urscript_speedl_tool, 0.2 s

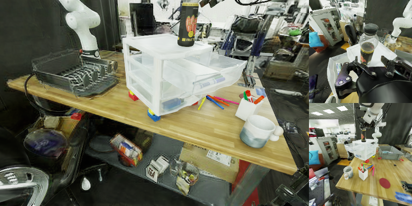R 185 4 659, -83 56 -9, -10 2 100, 82. Camera 450, 1 56 83, 100 -2 0

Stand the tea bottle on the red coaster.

speedl(in_tool([0.003, 0.001, 0.142, 0.00, 0.00, 0.00]), a=5)
rq_move(0)
